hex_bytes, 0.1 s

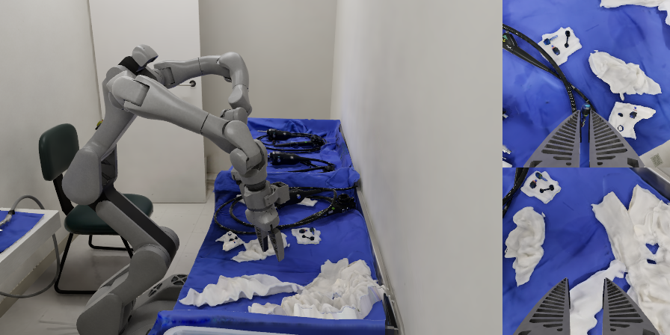R 64 719 1230, 20 96 17, 62 0 -78, 60. L 4 730 1577, 19 97 -14, -52 -2 -86, 14. Camera 835, 0 34 94, 100 0 0

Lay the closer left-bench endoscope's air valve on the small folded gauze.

8008008008008008007CA6EAA267F677B79E7ECEDA
